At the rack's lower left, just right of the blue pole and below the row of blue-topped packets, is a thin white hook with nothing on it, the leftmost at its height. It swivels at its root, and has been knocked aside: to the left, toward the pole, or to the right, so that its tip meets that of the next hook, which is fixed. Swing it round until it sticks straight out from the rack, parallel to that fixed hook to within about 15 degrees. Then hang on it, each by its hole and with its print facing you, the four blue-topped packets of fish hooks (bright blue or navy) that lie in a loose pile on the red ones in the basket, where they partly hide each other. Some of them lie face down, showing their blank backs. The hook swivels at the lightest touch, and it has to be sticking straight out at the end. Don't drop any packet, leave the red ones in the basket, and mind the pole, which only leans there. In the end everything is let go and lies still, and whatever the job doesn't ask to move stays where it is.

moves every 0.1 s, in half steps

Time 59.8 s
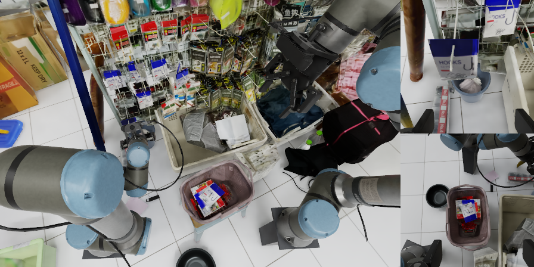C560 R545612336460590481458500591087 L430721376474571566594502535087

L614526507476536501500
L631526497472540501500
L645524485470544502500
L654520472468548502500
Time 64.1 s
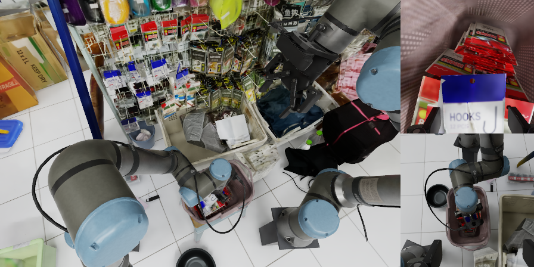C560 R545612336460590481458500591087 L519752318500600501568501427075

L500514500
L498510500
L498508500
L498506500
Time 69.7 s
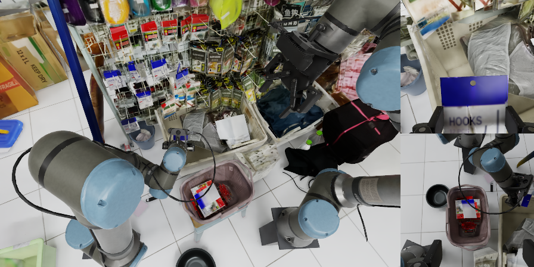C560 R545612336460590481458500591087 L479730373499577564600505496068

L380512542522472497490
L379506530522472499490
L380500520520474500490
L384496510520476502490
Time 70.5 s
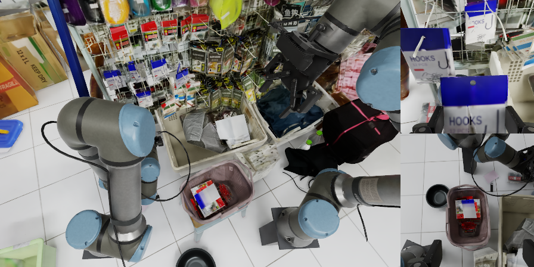C560 R545612336460590481458500591087 L436728379474557578595501530068

L428482484512482503490
L440484485510486501490
L452486486508488501490
L467490490506492501490
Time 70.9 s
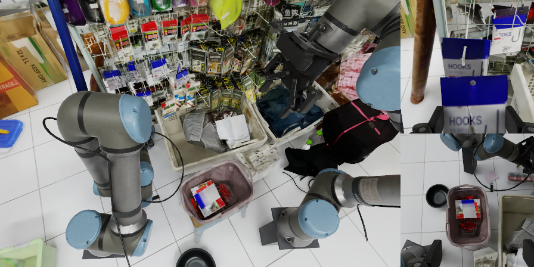C560 R545612336460590481458500591087 L425725376467551579592500539068

L479494492504494502490
L492498497
hold
hold
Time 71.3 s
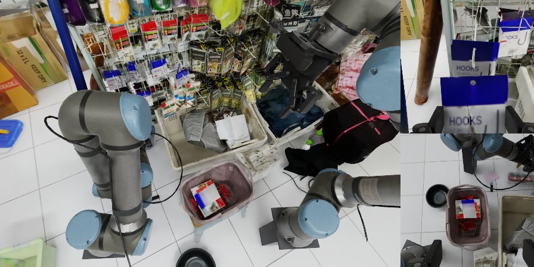C560 R545612336460590481458500591087 L423725375465550579591500541068

hold
hold
L499498506
L495496513
L494494515
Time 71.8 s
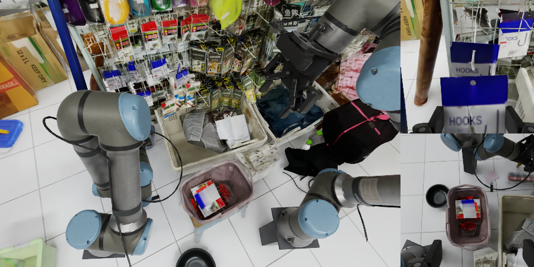C560 R545612336460590481458500591087 L423725377465550579591500541068

L493496513
L495498513
L495500513
L497500510
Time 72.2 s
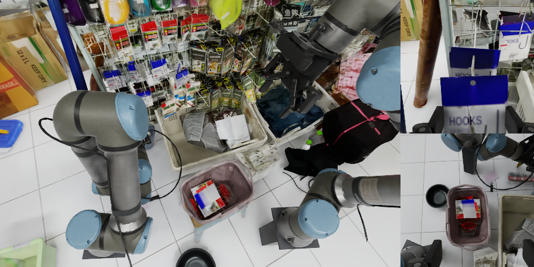C560 R545612336460590481458500591087 L422724379465550579591500541068

L497500508
L497500508
L495500509
L497500506
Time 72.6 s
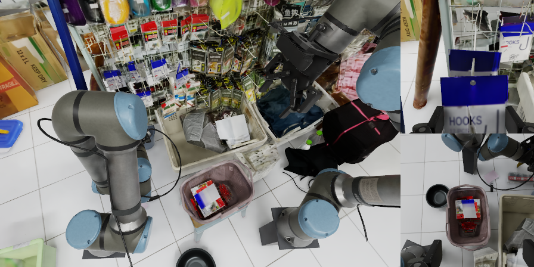C560 R545612336460590481458500591087 L421724380465550579591500541068

L499500506
L499500506
L499500506
L496500504
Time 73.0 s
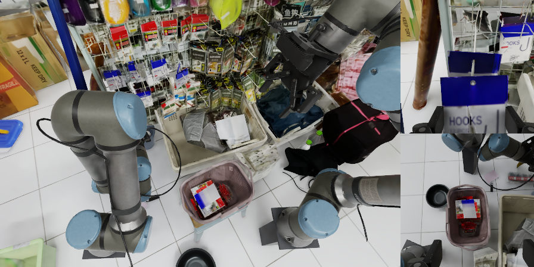C560 R545612336460590481458500591087 L421724381465550579591500541068

L496502504
L496502504
L499502506
L499500506
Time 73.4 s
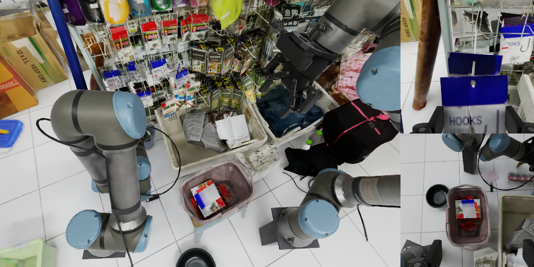C560 R545612336460590481458500591087 L421724382465550579591500541068

L499502506
L496502504
L496502504
L498502504
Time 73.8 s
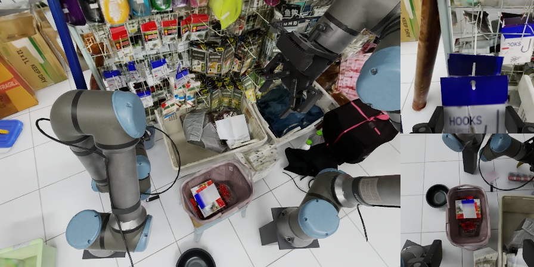C560 R545612336460590481458500591087 L420725383465550579591500541068

hold
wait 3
L495504509
L492506517
L492504517
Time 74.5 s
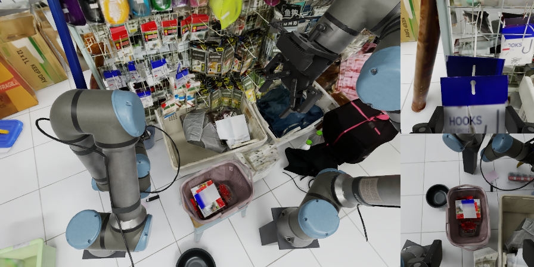C560 R545612336460590481458500591087 L420725384465550579591500541068

L494504517
L494504517
L492504519
L494502517
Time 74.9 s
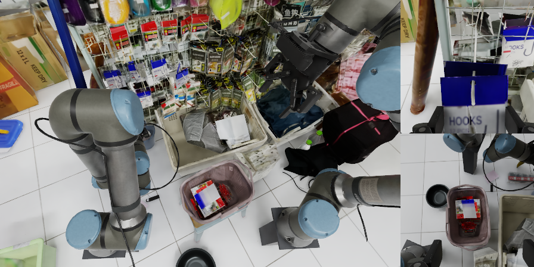C560 R545612336460590481458500591087 L418726388465550579591500541068

L494502515
L496500515
L495500513
L497498510
